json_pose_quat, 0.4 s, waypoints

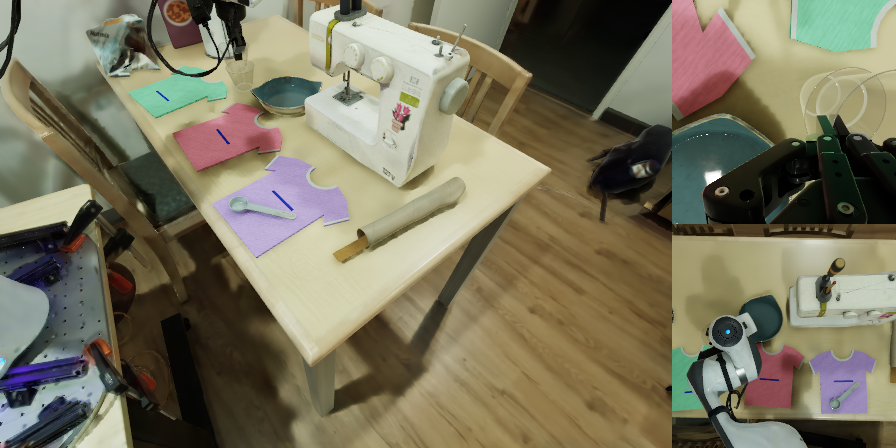R 595 540 125, 0 25 -97, 10 96 25, 4. Camera 351 -428 552, 32 53 -78, 86 -50 1
{"arm": {"position": [0.595, 0.540, 0.125], "rotation": [0.005, -0.048, -0.991, -0.128], "gripper": 0.004}}

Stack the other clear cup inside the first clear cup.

{"arm": {"position": [0.603, 0.545, 0.097], "rotation": [-0.002, -0.048, -0.990, -0.135], "gripper": 0.000}}
